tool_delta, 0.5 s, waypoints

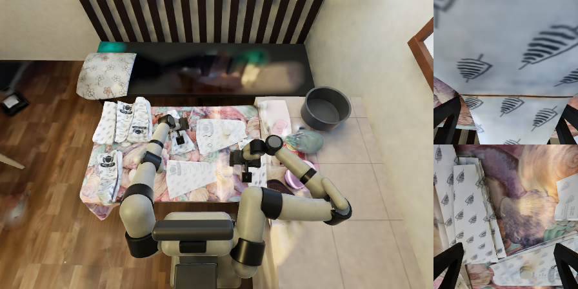R 140 958 342, -1 100 -1, -100 -1 3, 89. L -212 1144 637, -10 93 36, -96 1 -29, 89. Camera 1143, 2 91 42, 100 -2 0

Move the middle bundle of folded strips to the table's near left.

L501500500499500500460
